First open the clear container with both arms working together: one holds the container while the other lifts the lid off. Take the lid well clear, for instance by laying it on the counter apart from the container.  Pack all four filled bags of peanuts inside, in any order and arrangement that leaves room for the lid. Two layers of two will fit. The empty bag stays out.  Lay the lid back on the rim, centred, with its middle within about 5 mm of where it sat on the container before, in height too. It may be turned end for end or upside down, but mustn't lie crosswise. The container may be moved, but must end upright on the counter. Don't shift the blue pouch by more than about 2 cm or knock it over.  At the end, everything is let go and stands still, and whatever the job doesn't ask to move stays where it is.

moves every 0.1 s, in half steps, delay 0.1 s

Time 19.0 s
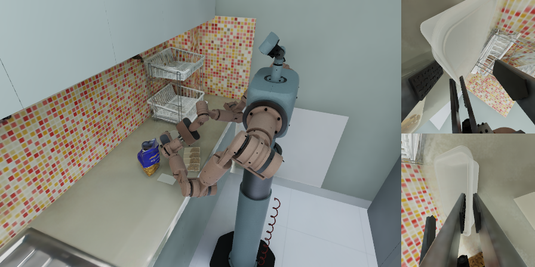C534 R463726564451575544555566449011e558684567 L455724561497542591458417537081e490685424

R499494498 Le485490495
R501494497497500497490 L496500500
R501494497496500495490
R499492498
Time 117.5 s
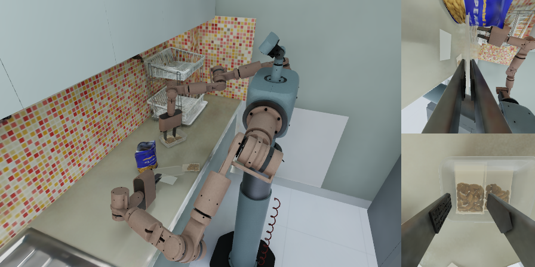C534 R451724568488598515578500562058e528634575 L452705462525533591498406535005e486661346

R500496500
hold
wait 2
R500498494500498500500e500496496
R497496475501490502500e502506495
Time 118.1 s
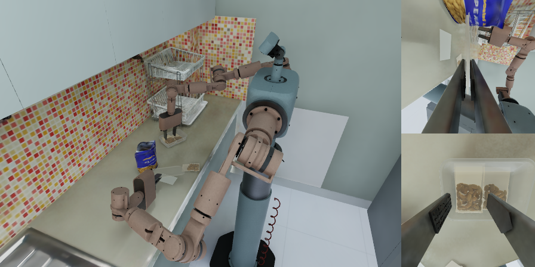C534 R451723569488598515578500562058e528635575 L452705462525533591498406535005e486661346

R495492450502480506500e504520494
R500492418502470506500e508532493
R516498395502462506500e511540489
R538502369500454504500e515546494
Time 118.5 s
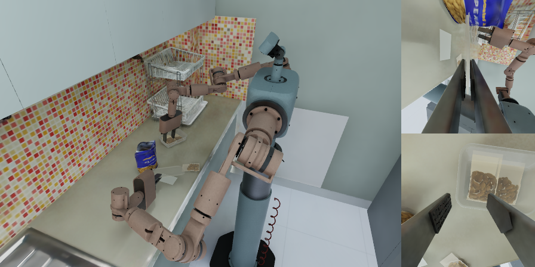C534 R451721556482597514567502574058e530639574 L452705462525533591498406535005e486661346

R568512357501448502500e516548496
R597520354502444499500e517546493
R620526362502442495500e519544493
R630526382502446493500e516540492
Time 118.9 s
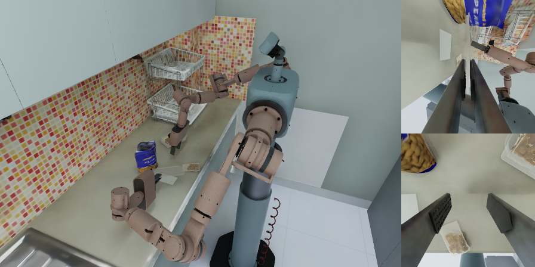C534 R463722531477597507539503592058e532647573 L452705462525533591498406535005e486661346

R626524405502454493500e515534494
R605522435502464493500e511524496
R567514463500478496500e507514497
R527506487501492497500e504506499
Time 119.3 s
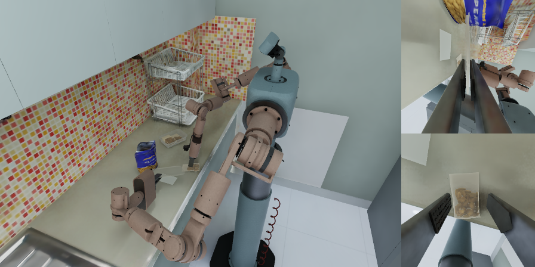C534 R488727510480598500505501600058e535654572 L452705462525533591498406535005e486661346

R506502498
hold
hold
hold
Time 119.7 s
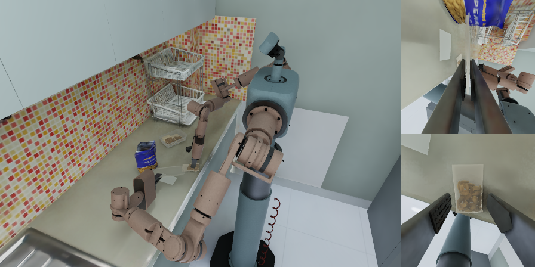C534 R491727509481598501504500600058e536654572 L452705462525533591498406535005e486661346

hold
R502506499500498500510
R504512500500496500510
R504514500500496500500
R504512500
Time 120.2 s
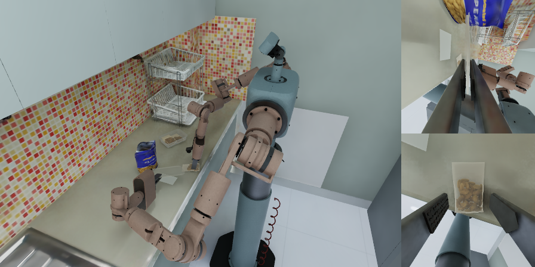C534 R491729509481598500502500600067e536655572 L452705462525533591498406535005e486661346

R502510499
R500510500
R500510500
R500508500
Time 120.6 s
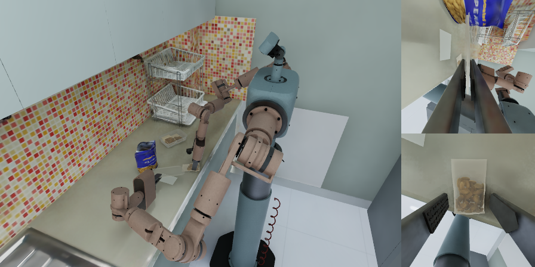C534 R492730509481598500501500600067e536656572 L452705462525533591498406535005e486661346

R500506500
R502506499
R500506500
R500504500
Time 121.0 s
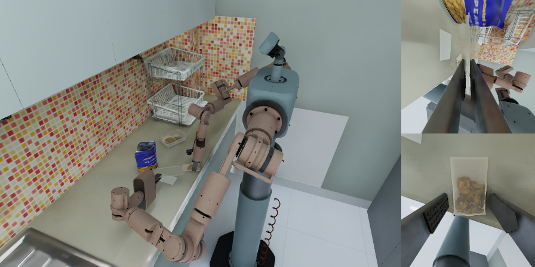C534 R492732509481598500501500600067e537657572 L452705462525533591498406535005e486661346

R500504500
R500506500
R500506500
R500504500
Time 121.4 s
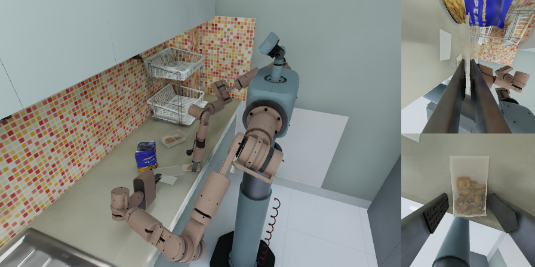C534 R492733509481598500501500600067e537657572 L452705462525533591498406535005e486661346

R500504500
R500506500
R500506500
hold
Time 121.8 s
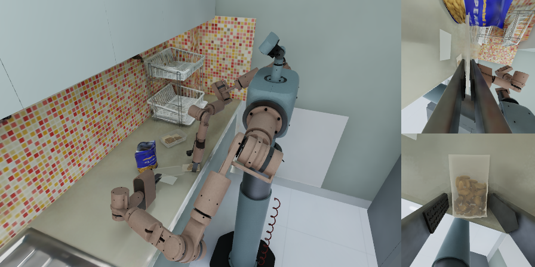C534 R492734509481598500501500600067e537657572 L452705462525533591498406535005e486661346

R500502500
R500504500
R500504500
hold
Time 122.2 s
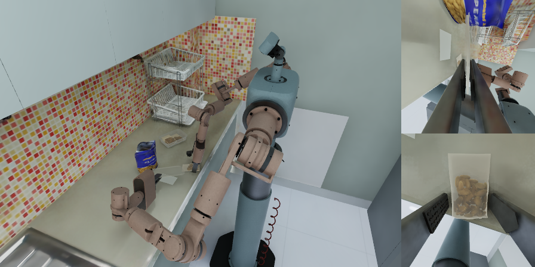C534 R492735509481598500501500600067e537658572 L452705462525533591498406535005e486661346

Re504510500
Re504510500
hold
hold
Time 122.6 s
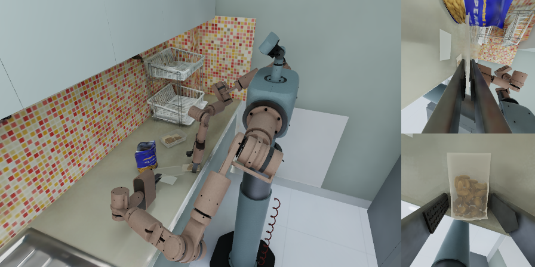C534 R491735509481598500501500600067e538659571 L452705462525533591498406535005e486661346

hold
R500502500500498500495
R500502500500498500495
R500502500500500500491
R500500500500500500491
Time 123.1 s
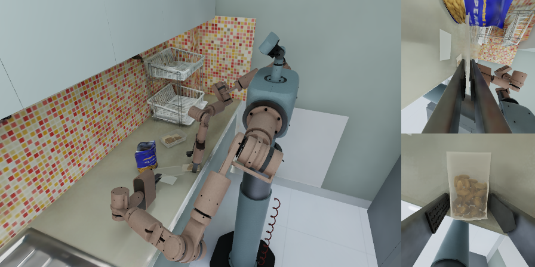C534 R491735509481598500500500600061e538659572 L452705462525533591498406535005e486661346

R500500500500500500491
R500500500500500500491
R500488500500500500491
R500476500500500500491
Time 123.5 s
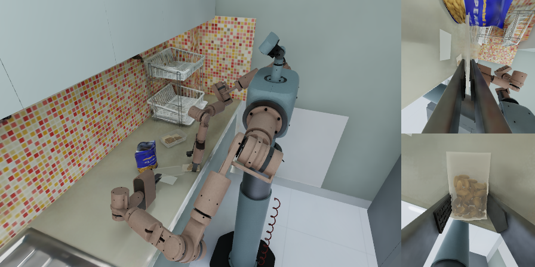C534 R492735509481598500500500600050e538659572 L452705462525533591498406535005e486661346

R498470501500500500491
R500470500500500500495
R500480500500500500495
R500480500500500500495
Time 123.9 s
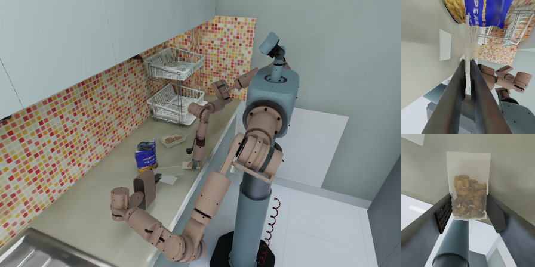C534 R492730509481598500500500600049e537657572 L452705462525533591498406535005e486661346

R500474500500500500505
R497470499
R497470499
R500482500
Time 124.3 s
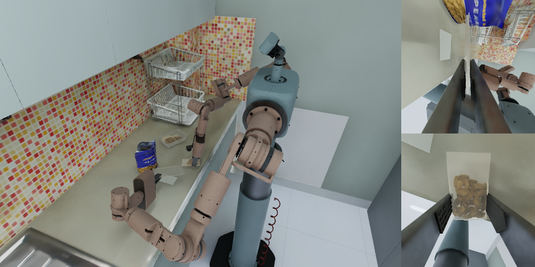C534 R491725509481598500500500600049e536655572 L452705462525533591498406535005e486661346

R500492500
hold
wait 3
R487498511498506501500e500502506
R457494543497522503500e500504517
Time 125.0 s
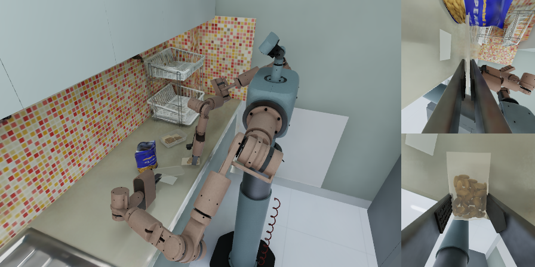C534 R491723509481598500501500600049e535654572 L452705462525533591498406535005e486661346

R419490588497540503500e500506528
R397490636499556503500e502508538
R398494676499568503500e502508549
R415498699498572501500e504508554
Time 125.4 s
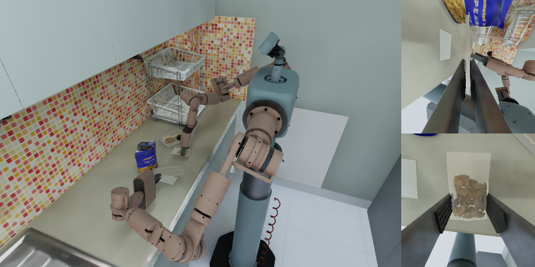C534 R477721525479598503526502597049e535654577 L452705462525533591498406535005e486661346

R439504711500572496500e504506554
R467508694500564496500e504502548
R488508655500548496500e505502541
R500508597500528496500e504502526
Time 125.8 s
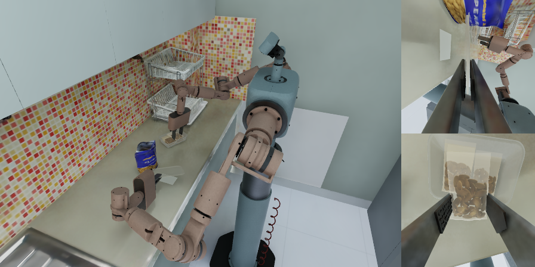C534 R463721566485598513570502572049e536655587 L452705462525533591498406535005e486661346

R502504538501512497500e502500510
R501502508
hold
hold
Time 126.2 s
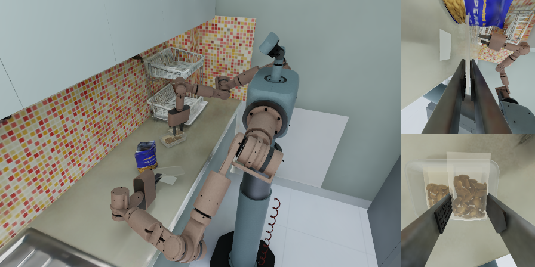C534 R463722579489598515578500562049e536656591 L452705462525533591498406535005e486661346

hold
R500506500
R500512500
R502514499
R502514499
R500512500
R500512500
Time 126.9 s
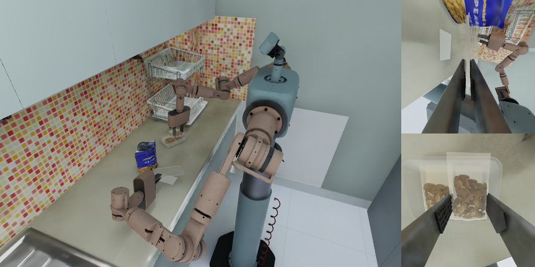C534 R463724578488598515578500562049e537657590 L452705462525533591498406535005e486661346

R500510500
R502510499
R503508501
R501508502
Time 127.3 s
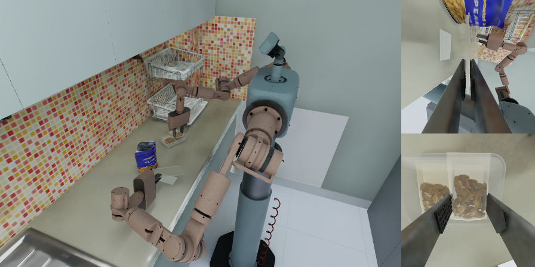C534 R463726578489598515578500562049e537657590 L452705462525533591498406535005e486661346

R500508500
R500506500
R500506500
R501506502
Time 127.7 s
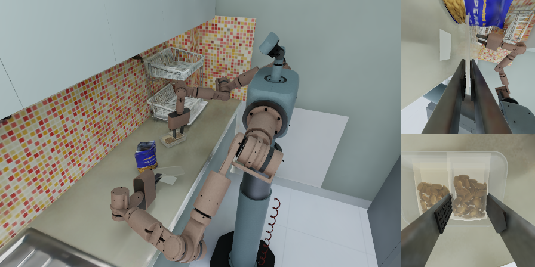C534 R463728578489598515578500562049e537658590 L452705462525533591498406535005e486661346

R503506501
R502506499
R500506500
R500506500e500496511
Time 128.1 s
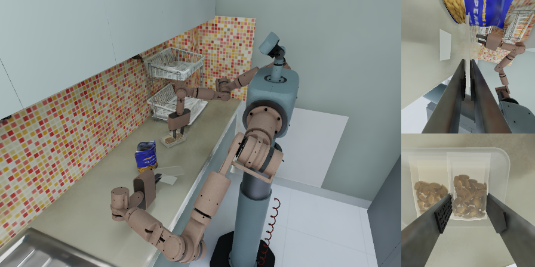C534 R463729578489598515578500562049e538658590 L452705462525533591498406535005e486661346

R501506502e500498511
R499504503
R500504500
R500504500
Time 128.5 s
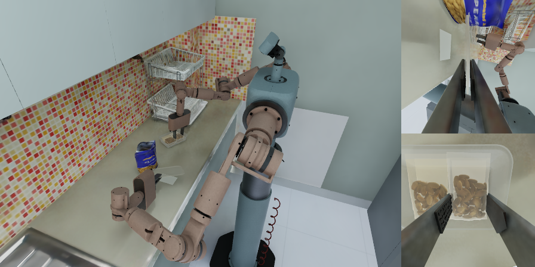C534 R463730578489598515578500562049e537658591 L452705462525533591498406535005e486661346

hold
hold
hold
hold
R500500500500498500514
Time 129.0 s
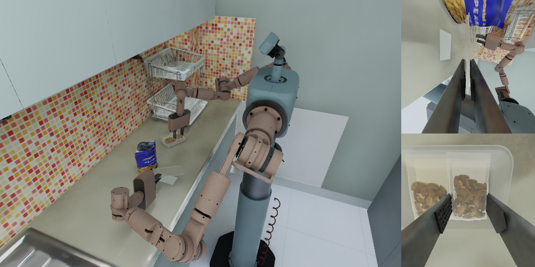C534 R463730578489598515578500562049e537658591 L452705462525533591498406535005e486661346

R500500500500498500508
hold
hold
hold
